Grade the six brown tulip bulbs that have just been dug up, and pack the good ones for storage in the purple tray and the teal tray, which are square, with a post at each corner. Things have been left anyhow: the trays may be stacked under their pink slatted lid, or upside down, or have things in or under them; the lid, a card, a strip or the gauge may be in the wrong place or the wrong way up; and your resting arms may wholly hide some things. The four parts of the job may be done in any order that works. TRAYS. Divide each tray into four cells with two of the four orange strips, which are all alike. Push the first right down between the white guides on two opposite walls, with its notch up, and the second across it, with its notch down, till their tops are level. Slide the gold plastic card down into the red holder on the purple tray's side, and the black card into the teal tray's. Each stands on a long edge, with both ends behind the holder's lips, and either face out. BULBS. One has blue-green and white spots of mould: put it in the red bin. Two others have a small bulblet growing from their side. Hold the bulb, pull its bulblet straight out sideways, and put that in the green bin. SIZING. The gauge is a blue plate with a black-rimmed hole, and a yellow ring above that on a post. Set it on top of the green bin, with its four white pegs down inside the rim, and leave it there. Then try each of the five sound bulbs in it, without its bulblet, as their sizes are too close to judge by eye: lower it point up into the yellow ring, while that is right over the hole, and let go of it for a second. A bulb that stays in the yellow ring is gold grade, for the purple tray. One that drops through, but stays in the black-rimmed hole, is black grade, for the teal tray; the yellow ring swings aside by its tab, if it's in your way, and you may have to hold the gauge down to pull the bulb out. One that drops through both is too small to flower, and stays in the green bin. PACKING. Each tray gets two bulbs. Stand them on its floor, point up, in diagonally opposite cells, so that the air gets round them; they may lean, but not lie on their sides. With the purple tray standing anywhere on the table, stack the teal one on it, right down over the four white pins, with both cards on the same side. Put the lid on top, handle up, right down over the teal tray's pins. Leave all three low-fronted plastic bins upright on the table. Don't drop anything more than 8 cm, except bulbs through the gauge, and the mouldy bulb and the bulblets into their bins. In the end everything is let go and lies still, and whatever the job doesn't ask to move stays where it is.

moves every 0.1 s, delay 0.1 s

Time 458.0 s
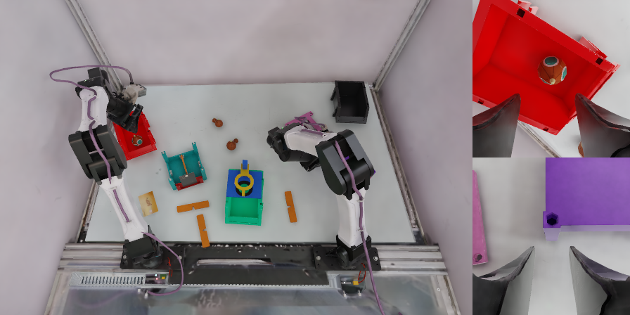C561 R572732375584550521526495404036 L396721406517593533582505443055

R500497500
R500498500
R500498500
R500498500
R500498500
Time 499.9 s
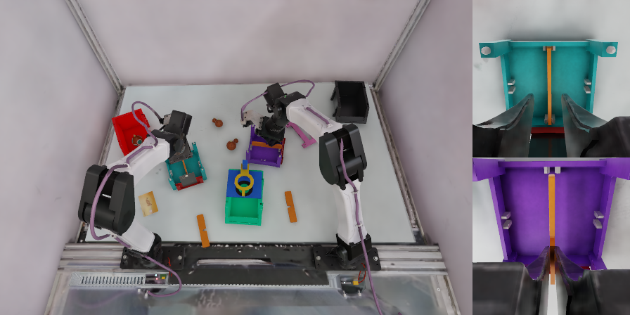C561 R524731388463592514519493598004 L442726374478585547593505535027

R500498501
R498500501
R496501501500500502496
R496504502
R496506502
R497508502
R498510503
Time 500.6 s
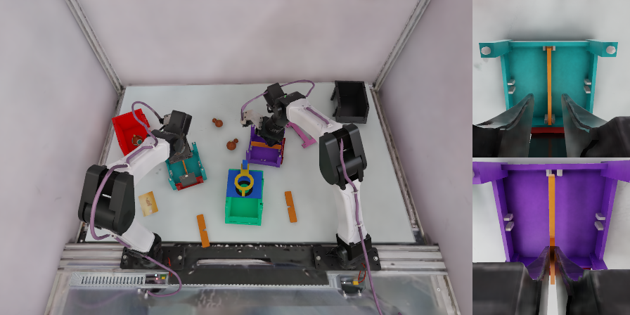C561 R524731388462592513519494598004 L442726374478585547593505535027

R499511502
R499512502
R499511502
R499509503
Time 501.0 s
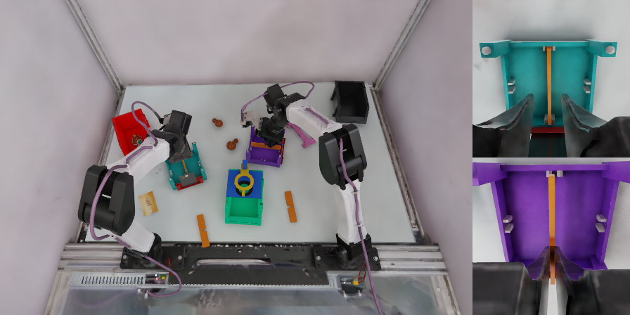C561 R524732388462591513519494598004 L442725374478585547593505535027

R499508503
R499508503
R499508502
R499508502
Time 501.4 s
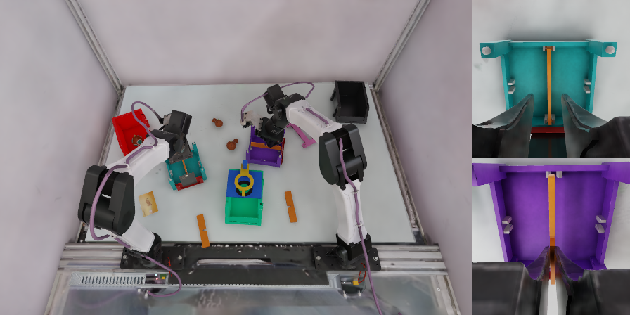C561 R523732388461591513519494598004 L442725374478585547593505535027

R499507502
R499506501
R500505500
hold
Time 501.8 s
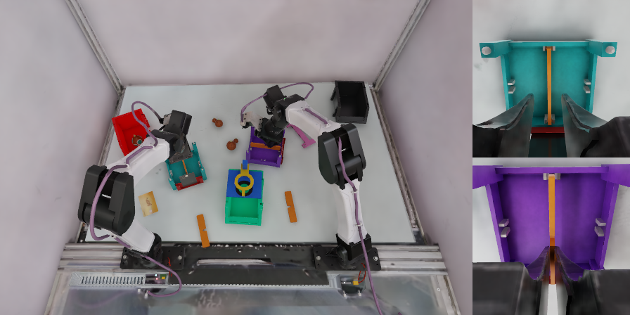C561 R523734389461591514519493598004 L442725374478585547593505535027

hold
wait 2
R500502500
R500505500
R500508500
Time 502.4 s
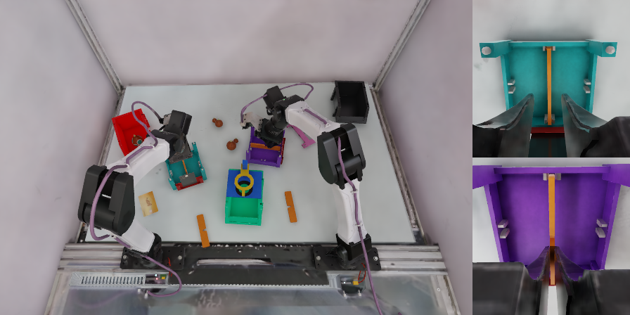C561 R523735389461591514519494598004 L442725374478585547593505535027

R500510500
R500511501
R500511500
R500508500
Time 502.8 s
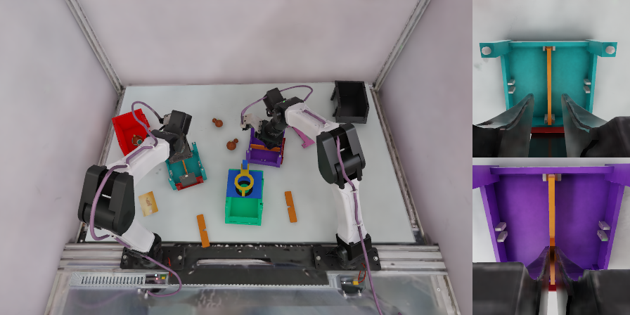C561 R523737388461591514519494598004 L442725374478585547593505535027

R500505500
R500502501
R500502500
R500502500
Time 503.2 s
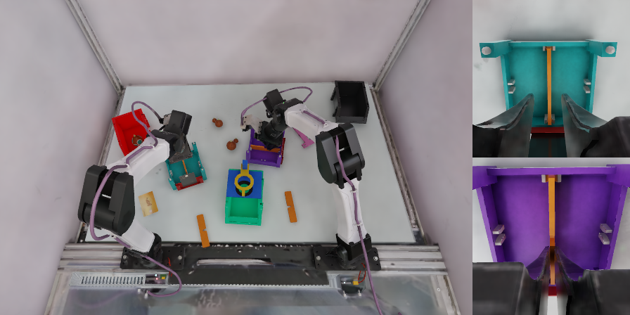C561 R523738389461591514519493598004 L442725374478585547593505535027

R500502500
R501502500
R501502500
R501502500
R500502500
R500502500
R500502500
hold
R500502500
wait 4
R500501500500500500515 L500512503
R500500500500500500515 L499524504
R500489500500500500513 L499532506
R501473498 L500536508
R500452493501504500500 L500533511
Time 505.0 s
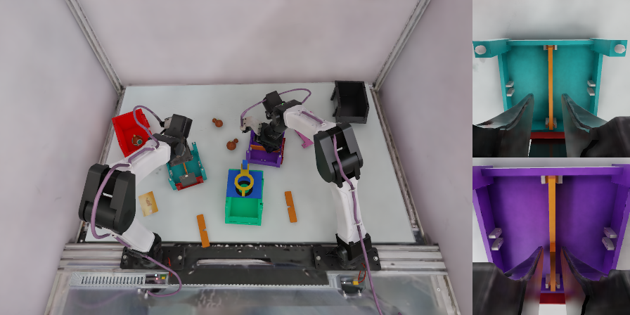C561 R523741388462592512519495598018 L442730374478586547594505535027

R500436488501507499500 L500528512
R500424473500514497500 L500518511
R502413460500521495500 L499511509
R506417443500529494507 L499507507
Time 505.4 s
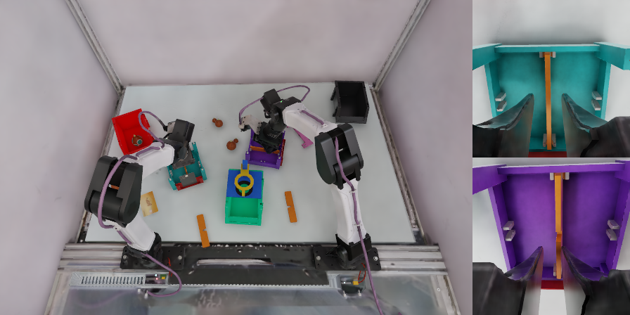C561 R522734384465593510525498597018 L442737375478585547594506534027

R512430431499536492507 L498507505
R522455422498543491509 L498508503
R526473422498547491500 L498508502
R531488427501551493507 L498507501
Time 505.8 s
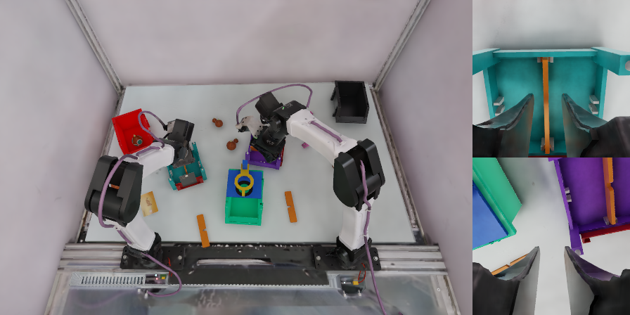C561 R523718363476596516550498587027 L442737376478585548594505535027

R530495434506553495500 L499505500
R531503444511554499507 L500502500
R531509450515554501500
R532517458518554505507
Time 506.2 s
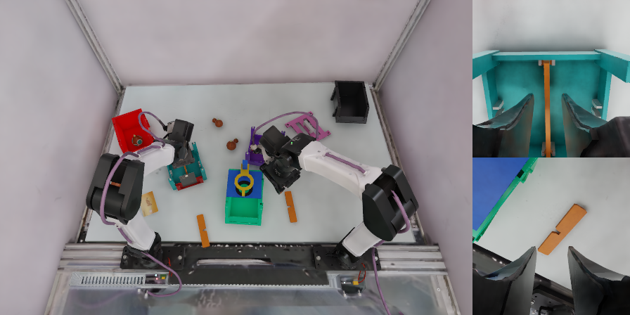C561 R531722341491598518578495563033 L442738377478585547594505535027

R532523464519554507500
R521513485517542507500
R509500503515529506500
R499489517513518505500
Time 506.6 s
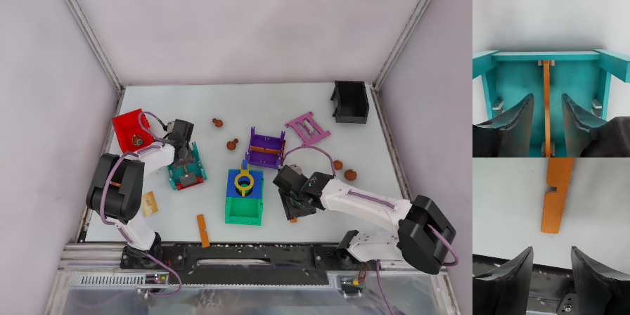C561 R542732323503596529597491521039 L442738377478585548594505535027

R498489517510510503500
R501489512508506501500
R503490511507504500500
R503490509507503500500
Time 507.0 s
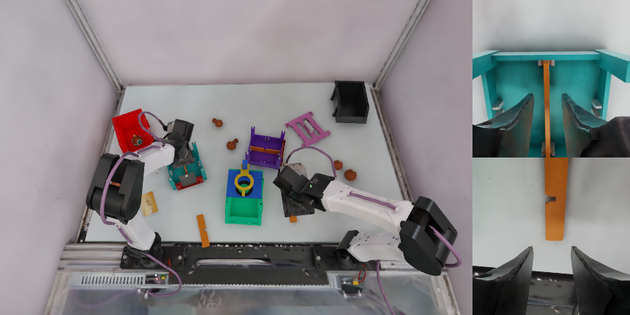C561 R541732325503594534599493510039 L442738377478585548594505535027

R502491507505502500500
R501493505503501500500
R500496502
R499498500
